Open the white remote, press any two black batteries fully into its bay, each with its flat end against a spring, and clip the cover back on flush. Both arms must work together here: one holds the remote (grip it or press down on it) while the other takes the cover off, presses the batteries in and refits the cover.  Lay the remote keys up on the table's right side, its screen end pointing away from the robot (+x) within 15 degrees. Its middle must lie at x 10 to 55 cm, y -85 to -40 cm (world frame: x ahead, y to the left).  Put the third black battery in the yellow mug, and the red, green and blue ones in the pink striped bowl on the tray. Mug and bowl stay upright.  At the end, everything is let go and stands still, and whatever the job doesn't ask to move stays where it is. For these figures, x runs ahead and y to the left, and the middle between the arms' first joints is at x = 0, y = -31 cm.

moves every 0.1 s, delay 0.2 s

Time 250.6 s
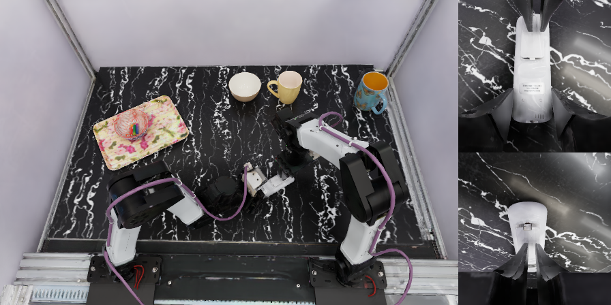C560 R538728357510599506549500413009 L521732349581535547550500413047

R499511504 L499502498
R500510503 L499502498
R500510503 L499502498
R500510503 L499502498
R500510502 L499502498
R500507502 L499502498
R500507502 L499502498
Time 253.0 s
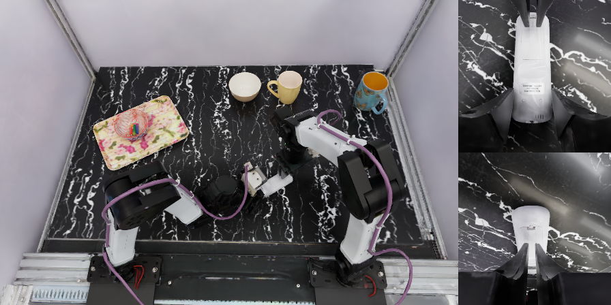C560 R538726358511599506549499413008 L520732349580538547550501413047

R499495501 L504494500
R498496502 L504494500
R499498502 L504494500
R499500502 L504494500
L504494500
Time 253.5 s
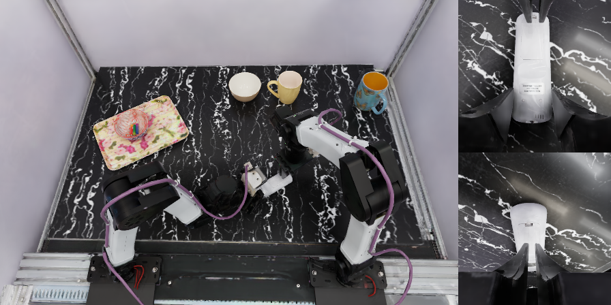C560 R538724357511599506549500413008 L520732349580538547550501413047

L504494500
L504494500
L504494500
L503494501
L503495501
L503496501
L502496501
L502496501
L502496501
L502496501
L502496501
L502496501
L502496501
L502496501
L502496500
R503486498 L502496501
R506471497 L502496501
R510450494 L502484501
R515435489 L502472501
R519427484498498499500 L502452501
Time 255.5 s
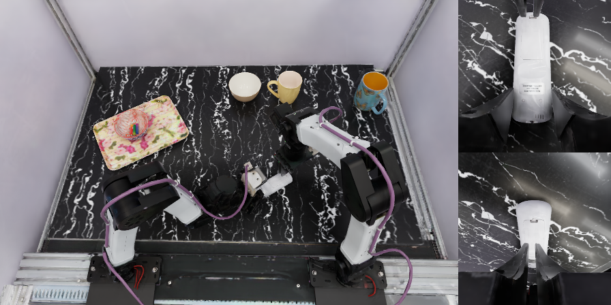C560 R537717360510599510549504413008 L519732348580539546550501413047

R523427479496497498500 L505433502501500497490
R518442477498484500500 L506417507494498493490
R511456476500472503500 L509407512487496489490
R502474477503461505500 L507418515475493487490
R494483482505455508500 L500435514466491487490
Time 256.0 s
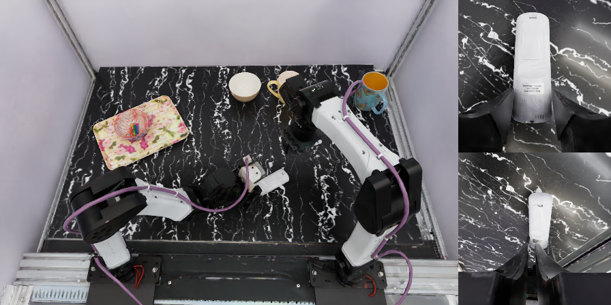C560 R539693359506598517556511418008 L517717347578545544551496414047

R488489488509453509500 L495457509459491489490
R485495491511451510500 L493468504456492489490
R483498494514451509500 L495468502456492487490
R480497497517451509500 L499466503456491486490
R479496499520451509500 L501468504457490486490
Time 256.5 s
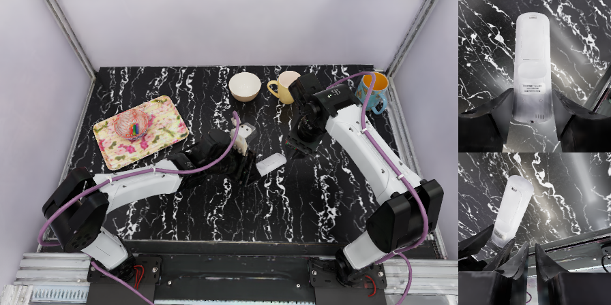C560 R537687353488596525587523456008 L512703352575557532561457433047

R478494499522451509500 L502470504457490486490
R477494499525451508510 L501471504457489486490
R476493499527452507510 L501470504457488487490
R475493498529452506517 L501470505458488487490
R475492499531453506510 L501470506459487487490
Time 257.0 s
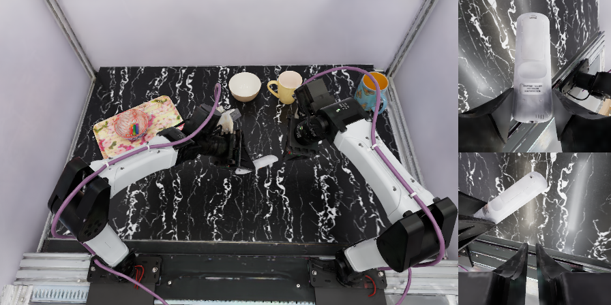C560 R531685352464586535593533516018 L508700354575565510566426483047

R475491499533454506516 L501472506459487487490
R476491499534455505510 L500473506459487488490
R475490499536456505521 L500473507459487488490
R475489499537457505515 L500473507459487488490
R475490499538458505522 L499473507459487488490
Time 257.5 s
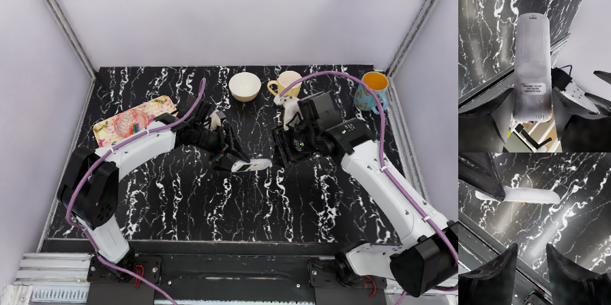C560 R526683350444572540572520566044 L504698354578562492561429535047

R475490499538459505512 L499474507459487488490
R474495501533465505521 L499475507458487488490
R473500503528470505514 L498476507458486488490
R472508507519479504510 L497479506459487488490
R472515509513485504500 L495483505459487489490
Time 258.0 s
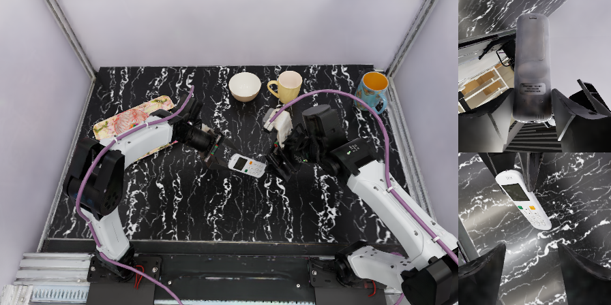C560 R520683349429559538543493590073 L502696356583552479547455576047

R477511508509490504500 L497485505466490490490
R484509506505493504500 L499485507474492490490
R490503504504494503500 L501484507485496490490
R492501503504495503500 L502484507492498491490
R492502501503495503500 L502485507497500491490
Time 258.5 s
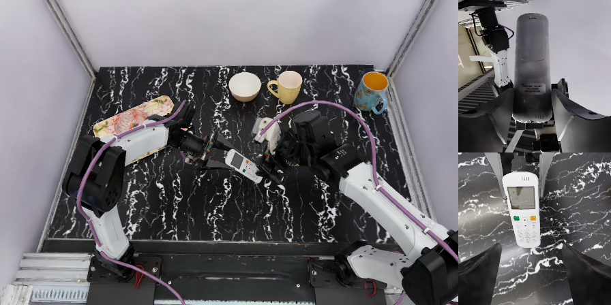C560 R516686351426556537537487592073 L500695355587542473535486593047

R493503501503495503500 L502486507499500492490
R494503500502495502500 L501487507500500492490
R495503499501496501500 L501487507501500492490
R497501500 L501489505501501493490
L501492503501501495490
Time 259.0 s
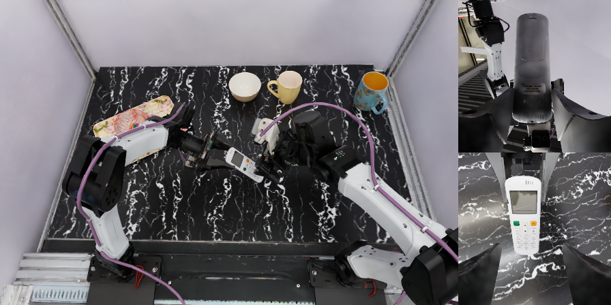C560 R514686352423553536533486593073 L500694356588538473534487593047

L501495501501501497490
R501502499 L501495501
R502502499 L501496501
R501501499 L501497501
L501498501
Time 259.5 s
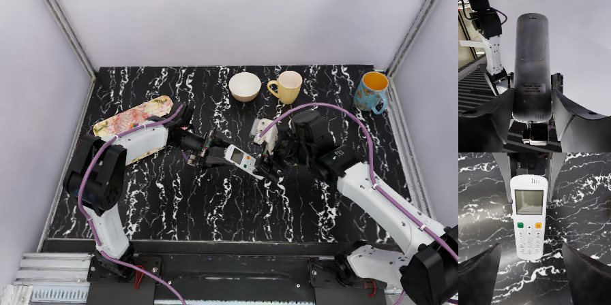C560 R514686352422553535532485594073 L500692357590534473534486593047

L500498501
L500498501
L501498501
L500498501
hold
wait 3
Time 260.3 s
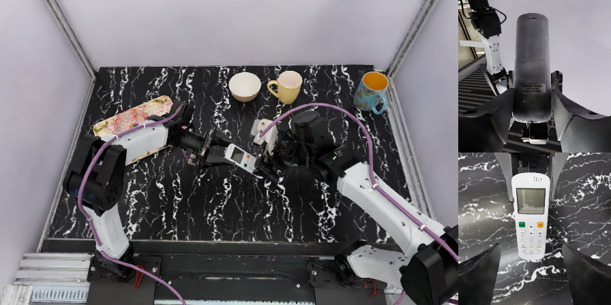C560 R514686352423553535532485594073 L501692357590534473534485593047

R497507502
R493514504500501500500
R488522507500502501500
R485528510
R484526513502503502500
R483520514504503503500
R487509513505503504500
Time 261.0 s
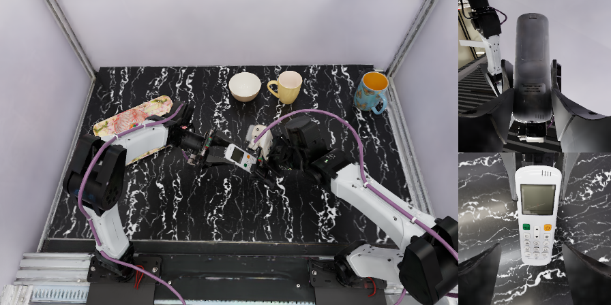C560 R510696352423555533531487594073 L501692357590534473534486593047

R491501511504503504500
R495496510504503503500
R497496508503502503500
R498498505502502502500
R498499504
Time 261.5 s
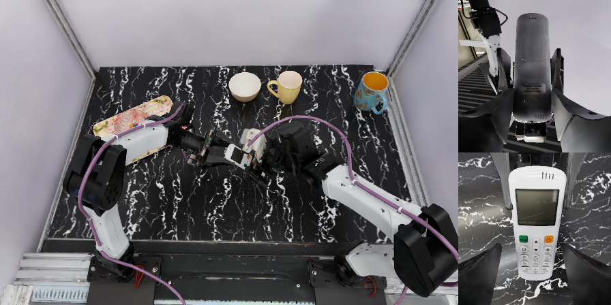C560 R508698354423552536533484593073 L500692357590534473534486593047

R499500503
R499501502
R499501501500500500460
R500501500499500500460
R500501499499500500467
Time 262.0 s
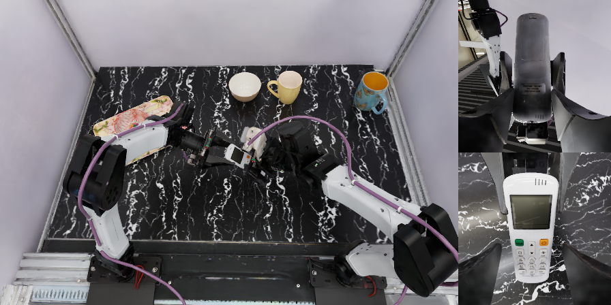C560 R508697355423551538535484592063 L500692357590535473534486593047

R500501499499500500485
R501500500500500500485
R501500500500500500485
R501501499
R501501499
R501501499
R501500499
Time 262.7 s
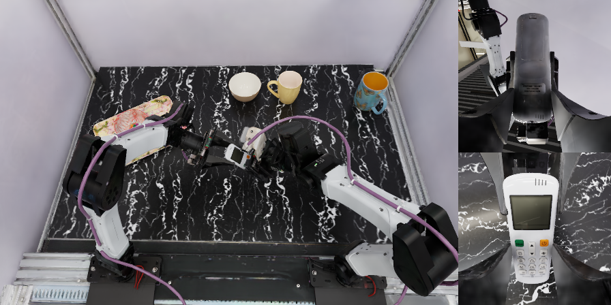C560 R508697355423551538535484592046 L500692357590535473534486593047

hold
L501499500500500500526
L501499500500500500526
L501499500500500500524
R500498501
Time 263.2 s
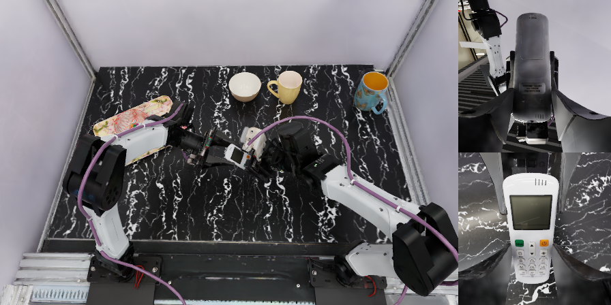C560 R508698355423551537534484593046 L500691357590535473534484593070

R499496501 L501504500
R499496501 L501504500
R499496501 L501504500
R499496501 L489505504
R499496501 L477505509
R499496501 L461505514
R499496501 L449508516497501500500
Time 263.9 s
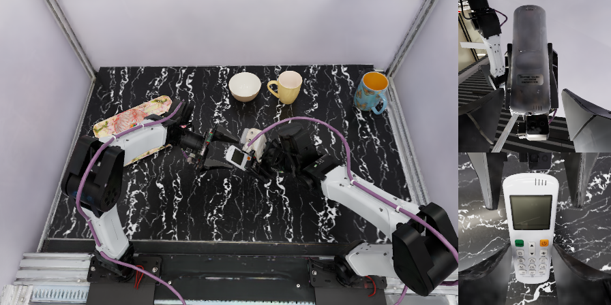C560 R508699355423552537534485593046 L499690358590535474533483593072

R499496502 L450510509495502500500
R499496501 L454509502494504499500
R499496501 L472505491494504499500
R499496501 L486502488494504499500
R503498504498504499490 L495501486495503499500
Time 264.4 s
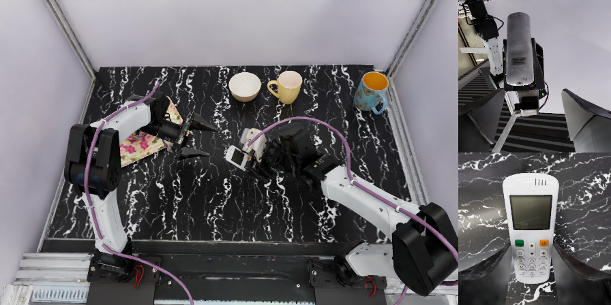C560 R508699355423552537534485593046 L481692368590536477532481593072

R508500506496508498490 L499502490495503499500
R517505510490516496490 L499502493495502499500
R525511513486523494490 L499502494495501499500
R533516516481530492490 L500503496495501499500
R540521519478535490490 L500503498497500499500
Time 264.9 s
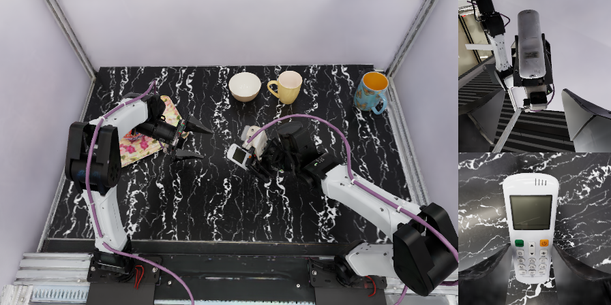C560 R511699356430557542545490589046 L480692365590536473534483592072

R544526520476538489490 L500502499
R546530519474539489490
R547531516473539488490
R547530515473539488490
R547528513474539488490
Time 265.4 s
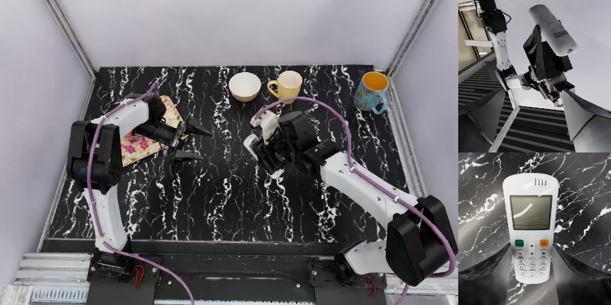C560 R523704363453573550575503566046 L481692365590534473534484593072

R547529511474539488490
R548530508473540488490
R548530507473539488490
R544536504475536488490
R541542500477532489490
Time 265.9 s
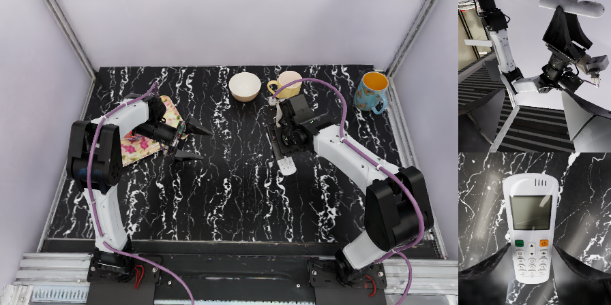C560 R539712371485591539598507521046 L481692365590534473534484593072

R530544494483522491490
R520542491488513494490
R513535491493507496490
R510533491495504497490
R510532492495503496490
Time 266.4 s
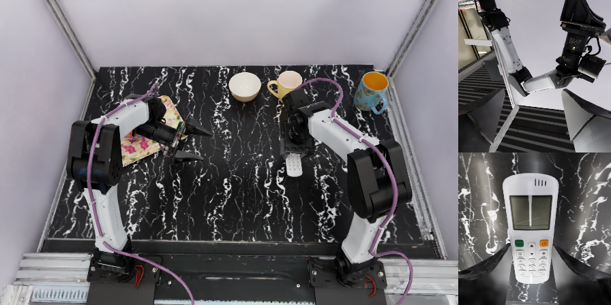C560 R545722372497596528600504500046 L480692365590534472534485593072

R510530493496502496490
R510527493496502496490
R510525493496502496490
R510525492496502496490
R510526492495502496490
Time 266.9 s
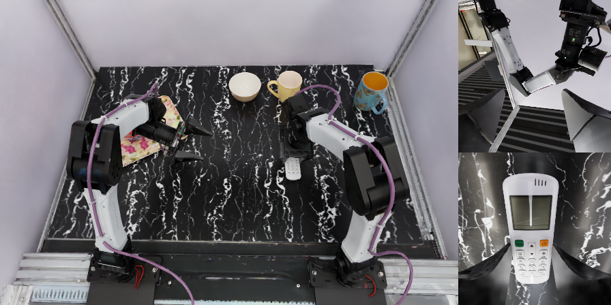C560 R545727372497596529600504499046 L481692365590534473534484593072

R510524490495502496490
R510521490495502496490
R510518490495502496490
R511516489495502496490
R511516489495502496490
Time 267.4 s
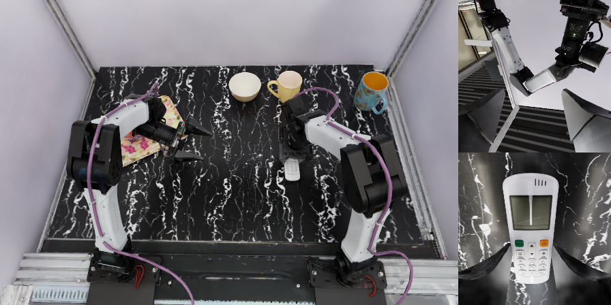C560 R545729373497596529600504498046 L481692365590534473534484593072

R511516489495502496490
R510515490495501497526
R507510494497501498526
R505504497498501499523
R502501499
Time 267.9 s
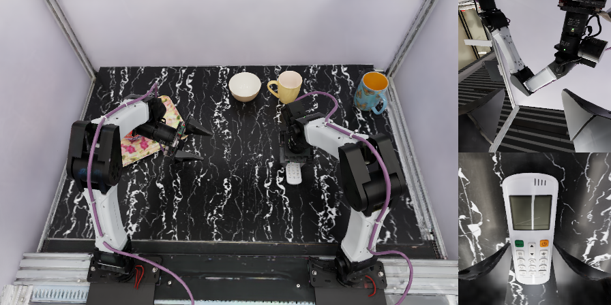C560 R547733370500597525600501497070 L481692365590534473534484593072

hold
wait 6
R500486499
R500473500
R499457501
R498443504
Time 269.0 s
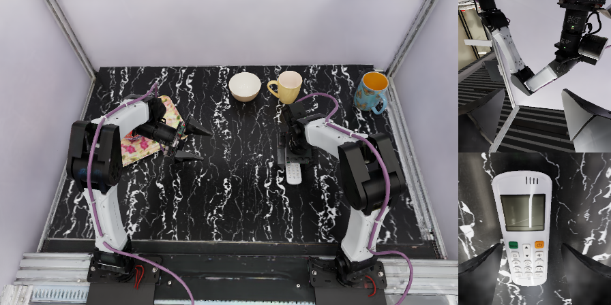C560 R548732369501598522600500497071 L481692365590534473534484593072

R499438502503500501500
R500438498
R501454496
R501470495
R502483494
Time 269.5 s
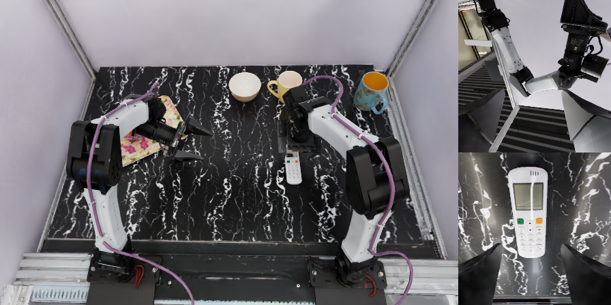C560 R547716372500597524600500497071 L481692365590534473534484593072

R501487496
R500487499
R499487501503500501500
R499487502504500501500
R499488503504500501500
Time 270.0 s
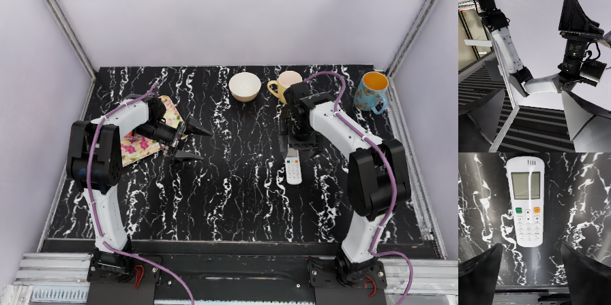C560 R548715369501598521600499497071 L481692365590534473534484593072

R499492503503500501500
R499497502
hold
R500503500
R500503500
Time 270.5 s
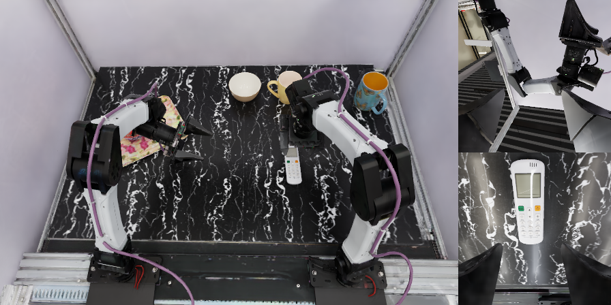C560 R547711370500597525600501497071 L481692365590534473534484593072

R500503500
R500503500
R500503500
R500503500
R500503500
R500503500
R500502500
R500502500
R500502500
R500502500
R500502500
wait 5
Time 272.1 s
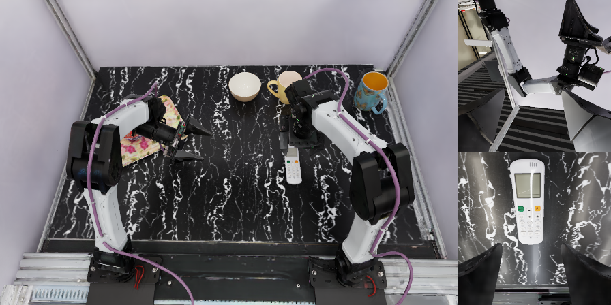C560 R547712370500597525600500497071 L481692365590534473534484593072

hold
hold
hold
hold
hold
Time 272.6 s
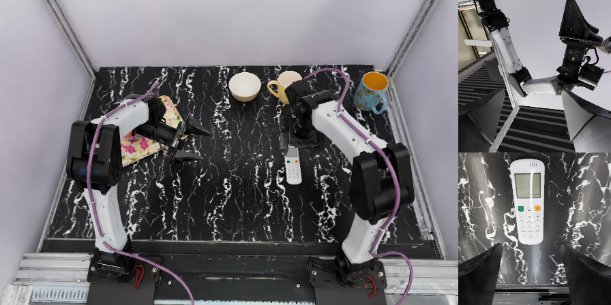C560 R547712370500597525600500497071 L481692365590534473534484593072

done
